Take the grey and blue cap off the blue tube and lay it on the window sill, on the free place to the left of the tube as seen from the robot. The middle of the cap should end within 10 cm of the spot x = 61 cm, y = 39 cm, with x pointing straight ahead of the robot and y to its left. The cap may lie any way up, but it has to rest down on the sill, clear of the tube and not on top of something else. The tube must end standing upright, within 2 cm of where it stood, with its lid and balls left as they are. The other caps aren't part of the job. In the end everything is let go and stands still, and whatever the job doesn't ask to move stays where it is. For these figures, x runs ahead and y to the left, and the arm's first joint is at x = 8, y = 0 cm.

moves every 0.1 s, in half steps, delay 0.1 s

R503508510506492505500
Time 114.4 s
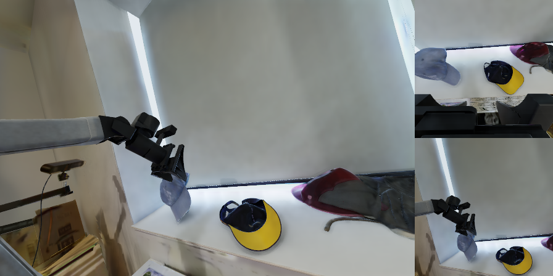C499 R468525375544566561580501440073

R504518518510482510500
R507532531518470516500
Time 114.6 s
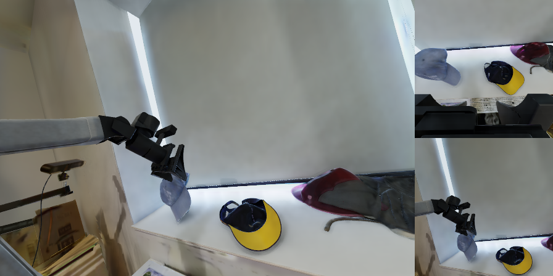C499 R468525376543565562581502441073

R505550539518460522500
R498566549519452528500
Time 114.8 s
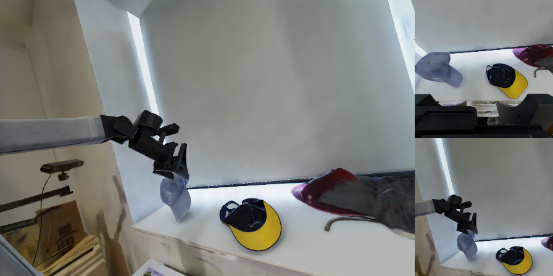C499 R470525377539563568583508445073

R490568555521448529500
R483562561526446528500
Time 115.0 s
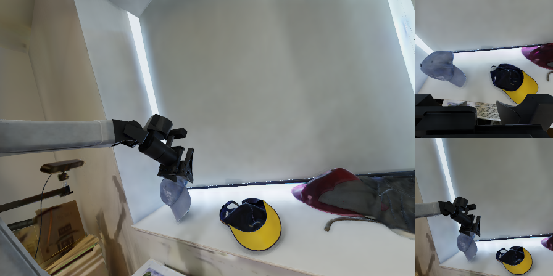C499 R471530380528562573587516453073

R482558562529446528500
R481560566530448526500
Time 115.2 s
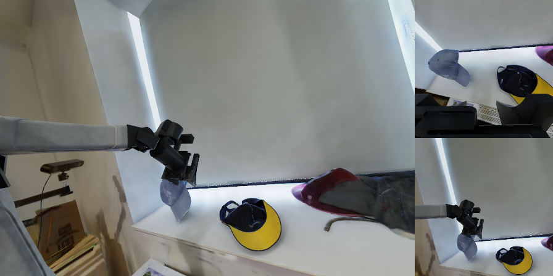C499 R471535386512558580591527468073

R480562568530448526500
R476564570529450525500
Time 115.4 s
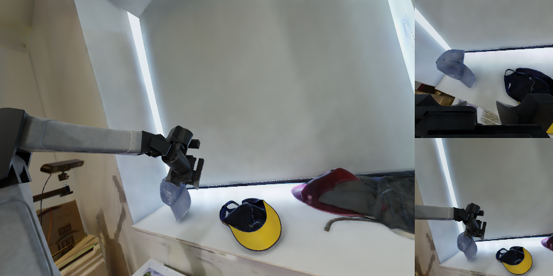C499 R471538390502554584592533477073

R476564570530452523500
R480546555525464517500
